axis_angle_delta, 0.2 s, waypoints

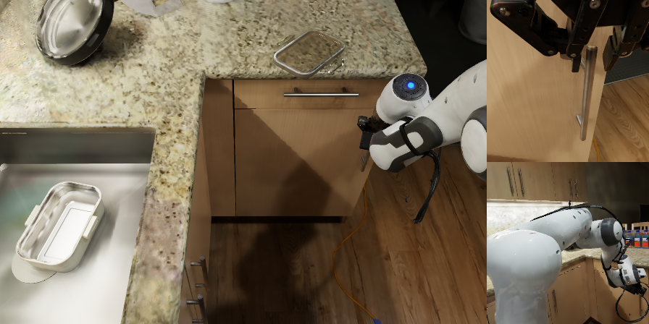R 786 3 -231, 43 -13 -89, -29 -96 0, 31. Camera 2 424 624, 63 -2 -78, -3 -100 0

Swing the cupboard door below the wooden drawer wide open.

position: 0.3 0.0 0.0; rotation: -0.53 -0.71 0.46 0.4; gripper: 3.1
